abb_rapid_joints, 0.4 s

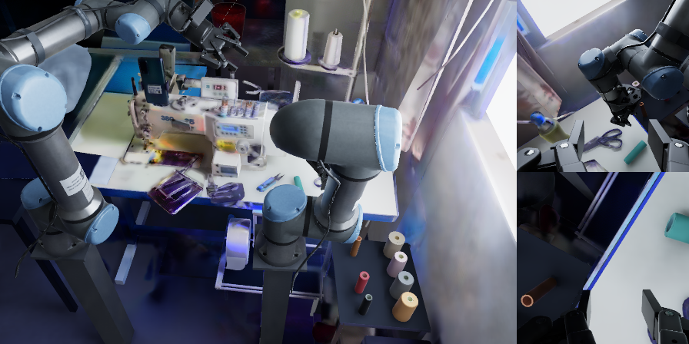R joints -98 -73 -150 -54 90 -126, 212 -492 210, -12 2 -99, 88 47 -10, 45. L joints -112 -86 -97 -78 29 102, 313 -188 635, -26 -84 -48, -83 45 -34, 55. Camera -722 -267 1242, 70 1 -71, 4 -100 2
T_ROB_R: MoveAbsJ [-97.7,-73.2,-149.8,-54.4,90.2,-126.1], vmax, fine, tool0;
T_ROB_R: g_MoveTo 45.1;
T_ROB_L: MoveAbsJ [-111.6,-86.2,-97.0,-78.0,29.2,101.8], vmax, fine, tool0;
T_ROB_L: g_MoveTo 54.9;

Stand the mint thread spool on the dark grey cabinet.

T_ROB_R: MoveAbsJ [-87.6,-75.7,-150.2,-48.2,89.9,-150.1], vmax, fine, tool0;
T_ROB_R: g_MoveTo 44.3;
T_ROB_L: g_MoveTo 54.3;
